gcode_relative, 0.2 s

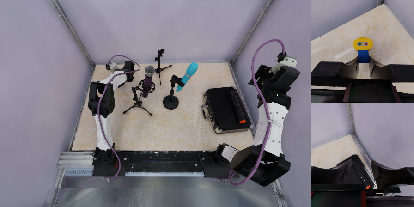R 331 -488 298, 82 -43 -37, -46 -89 0, 64. L 505 332 77, 39 76 -52, 88 -47 -4, 33. Camera -109 18 862, 49 4 -87, 1 -100 -4

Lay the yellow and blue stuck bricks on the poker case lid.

T1 G91 G1 X0.0 Y0.0 Z0.0 A0.0 B0.0 C0.0 S64.1
T2 G91 G1 X-0.8 Y0.4 Z-1.5 A0.2 B0.1 C0.0 S0.0
